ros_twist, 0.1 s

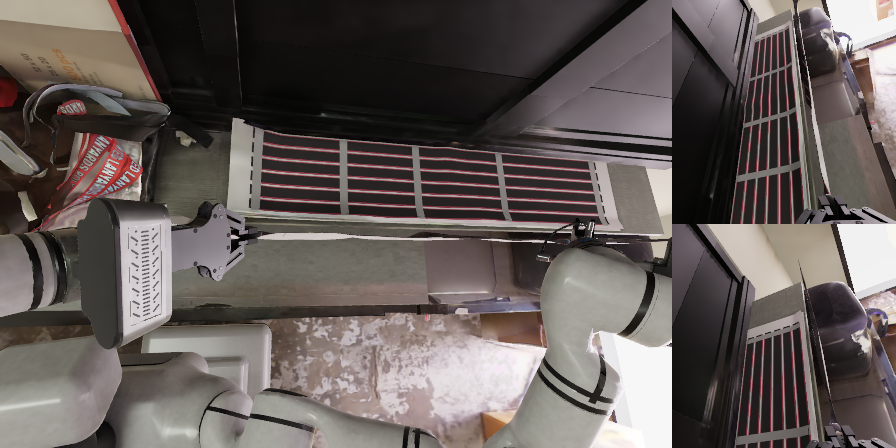R 227 -708 549, 27 -67 -69, -92 3 -39, 9. L 240 -187 557, 27 -69 -67, -92 2 -39, 9. Camera 146 -203 1001, 23 -22 -95, -5 -98 21

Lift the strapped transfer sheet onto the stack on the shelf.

right_twist: {linear: {x: 0.008, y: -0.020, z: 0.012}, angular: {x: -0.04, y: -0.07, z: 0.00}}
right_gripper: {position: 0.000}
left_twist: {linear: {x: 0.006, y: -0.018, z: 0.009}, angular: {x: -0.01, y: -0.08, z: 0.01}}
left_gripper: {position: 0.000}
